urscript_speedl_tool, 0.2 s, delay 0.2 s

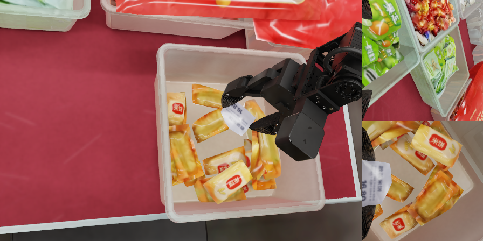R 317 597 156, -14 99 -7, -86 -9 51, 63. L -351 476 89, 38 57 73, 89 -1 -46, 92. Camera 699, 32 92 21, 95 -33 0

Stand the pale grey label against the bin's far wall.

speedl(in_tool([-0.030, 0.053, -0.045, -0.34, 0.16, 1.51]), a=5) # right
rq_move(100) # right
speedl(in_tool([0.000, 0.000, 0.000, 0.00, 0.00, 0.00]), a=5) # left
rq_move(0) # left
